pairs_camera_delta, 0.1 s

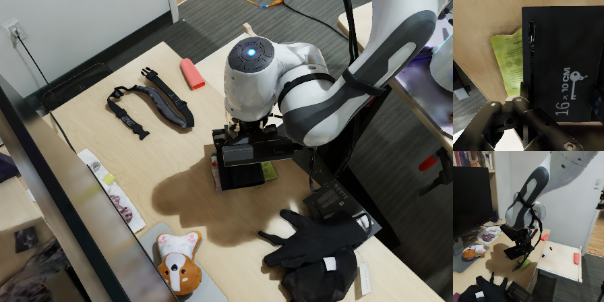R 41 4 843, 0 45 89, -99 13 -6, 64. Camera 832, 0 -45 -89

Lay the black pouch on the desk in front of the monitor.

position x=-10 y=+37 z=-17 rotation rx=+0.1 ry=+0.3 rz=-0.7 grip=-40
